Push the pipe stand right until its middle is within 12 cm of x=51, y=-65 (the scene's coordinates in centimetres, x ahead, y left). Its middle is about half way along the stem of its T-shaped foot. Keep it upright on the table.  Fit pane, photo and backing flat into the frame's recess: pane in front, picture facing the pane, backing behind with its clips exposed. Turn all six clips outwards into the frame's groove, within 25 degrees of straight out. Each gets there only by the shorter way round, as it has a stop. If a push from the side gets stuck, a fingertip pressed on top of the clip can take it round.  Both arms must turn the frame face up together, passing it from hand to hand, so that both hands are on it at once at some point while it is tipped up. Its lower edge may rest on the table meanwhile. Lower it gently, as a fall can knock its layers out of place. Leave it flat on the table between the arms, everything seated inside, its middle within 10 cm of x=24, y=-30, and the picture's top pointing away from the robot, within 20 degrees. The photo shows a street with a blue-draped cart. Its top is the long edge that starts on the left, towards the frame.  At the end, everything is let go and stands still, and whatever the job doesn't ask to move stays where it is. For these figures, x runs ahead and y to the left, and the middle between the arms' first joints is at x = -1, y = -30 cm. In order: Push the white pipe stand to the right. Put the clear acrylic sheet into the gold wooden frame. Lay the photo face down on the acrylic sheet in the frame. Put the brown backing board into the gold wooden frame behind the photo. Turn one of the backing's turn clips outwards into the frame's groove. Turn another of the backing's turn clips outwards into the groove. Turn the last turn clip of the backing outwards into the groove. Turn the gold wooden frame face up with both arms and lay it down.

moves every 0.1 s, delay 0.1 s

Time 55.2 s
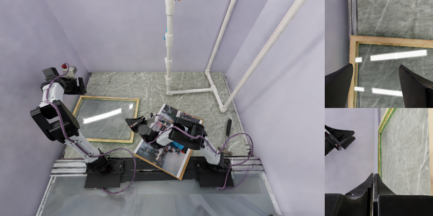C559 R450694347442514580519598496001 L375682392501573569600498501070

R502509500500501495500
R502509500500501495500
R503509501500501495500
R503508501500500496500
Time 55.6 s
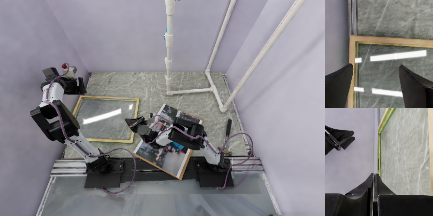C559 R449694347443515581520598496001 L375682392501573569600498501070

R503508501500500496500
R503507501500500496500
R503507501500500496500
R503507501500500496500
R502506500500500497500
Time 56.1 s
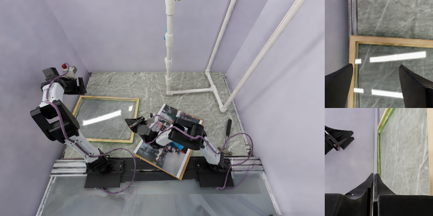C559 R449695347443515581520598496001 L375682392501573569600498501070

R502505500
R502504500
R502504500
R502504500
R501503499
R501503500
R501503499
R505503504499500501500
R509503508498501503500
